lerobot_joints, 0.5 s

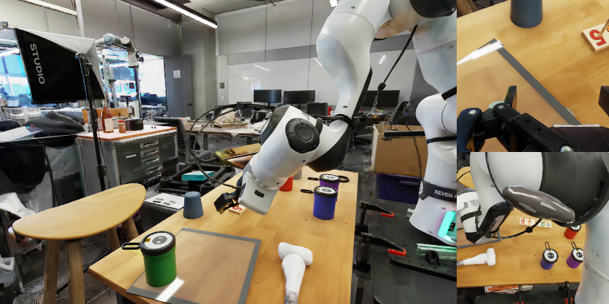R joints 25 25 16 -122 -79 130 -48, 532 286 120, 60 -38 -71, -51 -86 3, 82. Camera 251 832 426, 46 -86 -23, -88 -48 -1
{"j1.pos": 24.9, "j2.pos": 25.4, "j3.pos": 15.8, "j4.pos": -122.1, "j5.pos": -78.5, "j6.pos": 130.4, "j7.pos": -48.4, "grip.pos": 99}

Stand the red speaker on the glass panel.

{"j1.pos": 21.5, "j2.pos": 19.7, "j3.pos": 13.5, "j4.pos": -129.9, "j5.pos": -81.4, "j6.pos": 134.0, "j7.pos": -44.0, "grip.pos": 100}
